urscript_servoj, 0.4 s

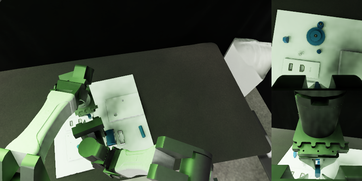R joints 61 114 55 45 48 10, 342 112 92, 97 20 -16, 20 -98 0, 28. L joints -22 108 88 -51 -11 -31, 372 113 96, 37 6 -93, 18 -98 1, 9. Camera 14 -4 827, 50 -9 -86, -19 -98 0
servoj([1.0660, 1.9902, 0.9614, 0.7932, 0.8427, 0.1706]) # right
rq_move(158) # right
servoj([-0.3827, 1.8839, 1.5307, -0.8818, -0.1989, -0.5339]) # left
rq_move(224) # left

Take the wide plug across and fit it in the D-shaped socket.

servoj([1.0777, 1.7640, 0.8279, 0.6093, 0.8460, 0.2366]) # right
servoj([-0.3699, 1.8836, 1.5337, -0.8858, -0.1789, -0.5183]) # left
rq_move(255) # left
